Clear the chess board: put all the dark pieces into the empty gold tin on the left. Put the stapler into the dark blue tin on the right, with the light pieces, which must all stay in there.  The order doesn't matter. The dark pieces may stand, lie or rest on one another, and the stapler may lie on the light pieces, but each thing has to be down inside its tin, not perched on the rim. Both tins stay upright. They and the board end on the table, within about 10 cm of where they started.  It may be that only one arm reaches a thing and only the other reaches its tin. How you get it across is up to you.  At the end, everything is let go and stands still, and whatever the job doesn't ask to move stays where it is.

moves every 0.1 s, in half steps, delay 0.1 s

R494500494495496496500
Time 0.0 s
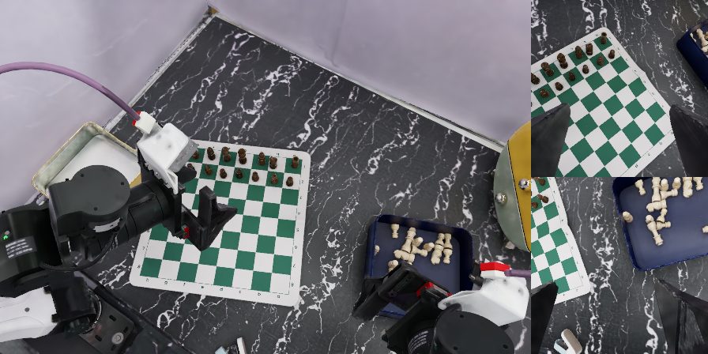C566 R544636265517563575586528457093 L477631303569540561571482432093

R486500490491490494500
R450498492484474489500
R415490498480458484500
R376504499478442481491
R355522493477432479491
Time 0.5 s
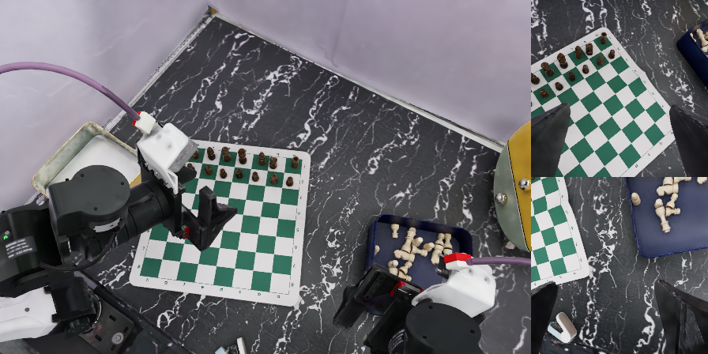C566 R535638264510570571592521467092 L477631303569540561571482432093

R348564472471428478484
R350592459466426477490
R353608442464424478489
R361622428461424477495
R369614418463426479500
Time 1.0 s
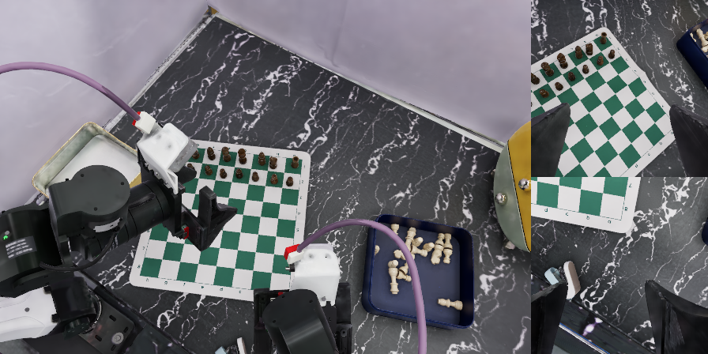C566 R501656256487585551599505515071 L477631303569540561571482432093

R374600419466430481500
R403574434476444485500
R428556447481456489500
R462526474493476493500
R482506495500488496500
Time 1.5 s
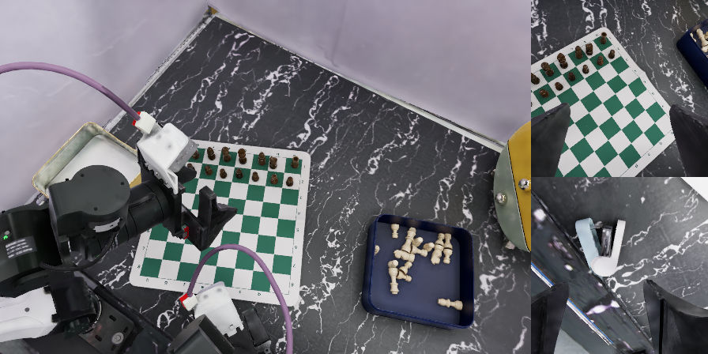C566 R484674241484595527588501548071 L477631303569540561571482432093

R493494507503494498500
R495492510
R496492512
R495492510
R495492510
